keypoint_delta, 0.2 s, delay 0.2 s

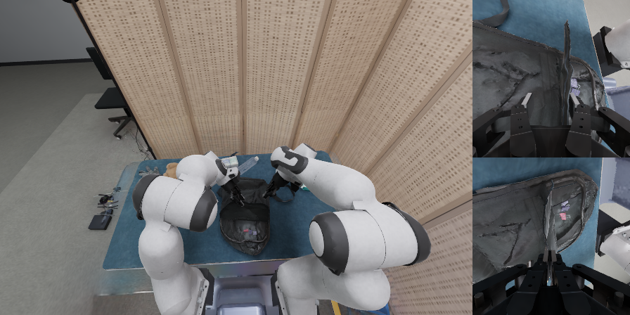R 123 873 474, -52 82 -23, -18 -38 -91, 1. L -4 955 488, 53 75 -38, -6 -42 -91, 44. Camera 1091, -3 77 64, 100 3 0

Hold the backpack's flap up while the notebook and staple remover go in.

R476536490507516537494488465 L500500500500498496501501504
